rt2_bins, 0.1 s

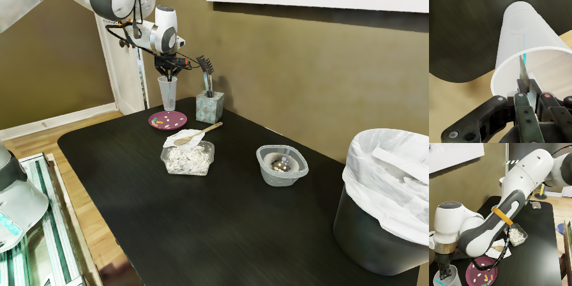R 681 477 171, 19 36 -91, -86 51 2, 10. Camera 137 -496 519, 56 61 -56, 76 -65 5

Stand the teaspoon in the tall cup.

0 128 128 128 128 128 128 255
